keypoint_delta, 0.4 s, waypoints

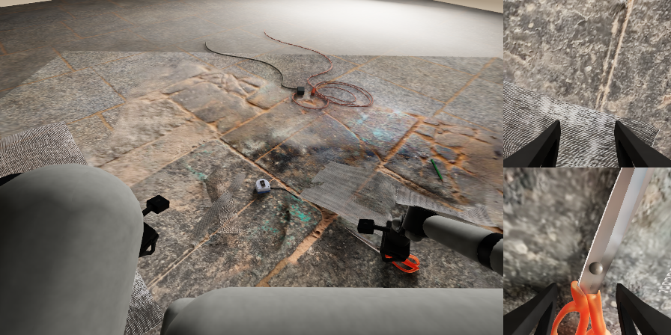R 438 739 352, 5 100 -3, 45 1 89, 49. L -273 623 309, 5 100 7, 84 0 -54, 45. Base. Camera 755, 1 72 70, 100 -2 0

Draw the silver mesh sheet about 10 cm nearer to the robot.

R492471500497501497501500506 L500500500504500498496500503 B500500500
